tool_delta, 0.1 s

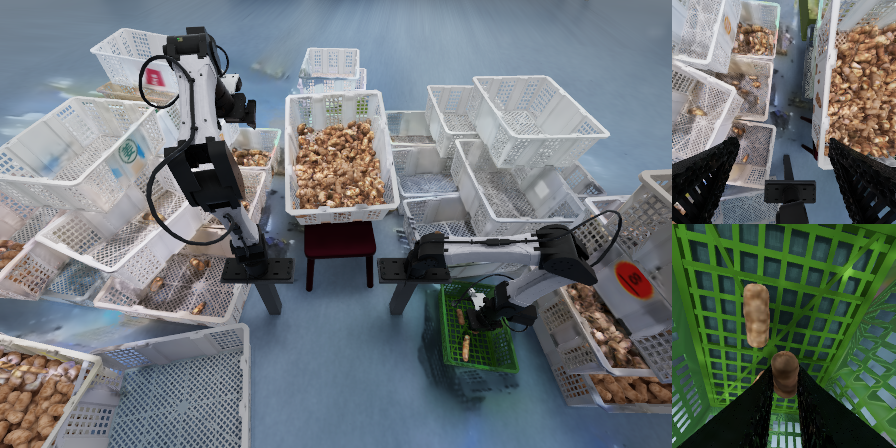R 503 997 327, 1 100 0, 100 -1 2, 23. L -269 419 680, 2 88 47, 100 -2 1, 94. Camera 1039, 1 78 62, 100 -1 0

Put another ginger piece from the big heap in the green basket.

R502496500502501500495 L500500500
